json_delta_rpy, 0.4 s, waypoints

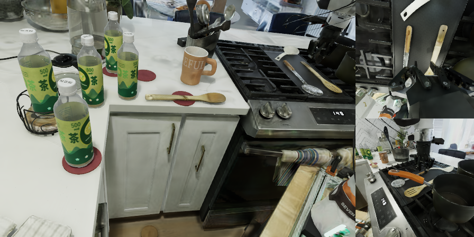R 340 -572 95, 0 3 -100, -55 -83 -2, 48. Camera 210 625 461, 44 -64 -63, -74 -66 15

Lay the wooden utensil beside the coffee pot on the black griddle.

{"arm": {"position": {"x": 47.3, "y": 178.7, "z": 10.7}, "rotation": {"roll": 0.1, "pitch": 1.6, "yaw": 22.6}, "grip": 0.56}}
